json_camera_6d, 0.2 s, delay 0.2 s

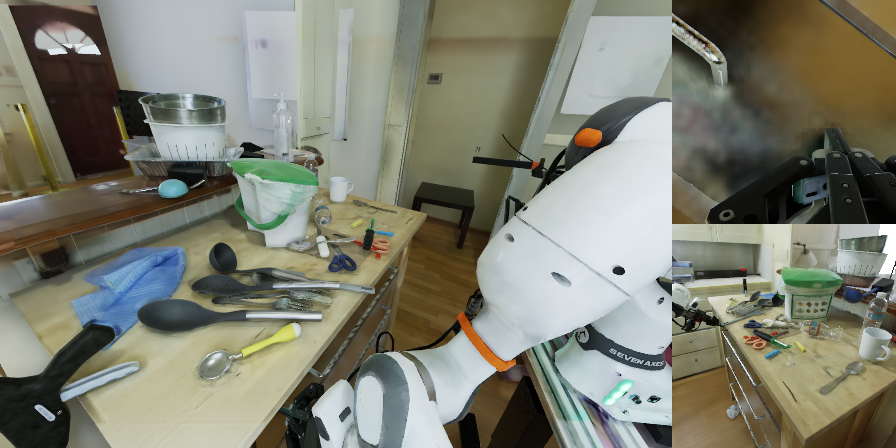R -95 366 523, -64 23 73, -24 85 -47, 0. Camera 440, 5 -89 -44
{"arm": {"position": [-0.095, 0.366, 0.523], "rotation": [0.729, 0.482, 0.485, -0.244, 0.846, -0.474], "gripper": 0.000}}

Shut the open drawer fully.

{"arm": {"position": [-0.096, 0.373, 0.521], "rotation": [0.732, 0.464, 0.498, -0.226, 0.856, -0.465], "gripper": 0.000}}
